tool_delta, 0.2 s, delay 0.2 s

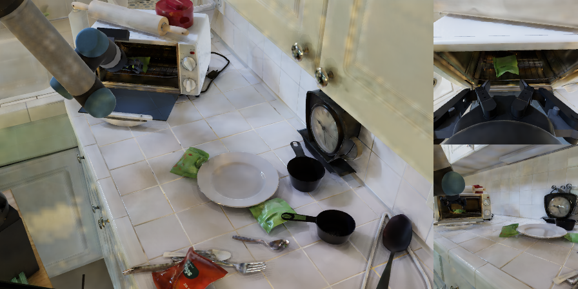R -291 793 1380, 12 69 72, 98 1 -18, 72. Camera 903, -1 62 78, 100 1 0

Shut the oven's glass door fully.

R496505466500500499451
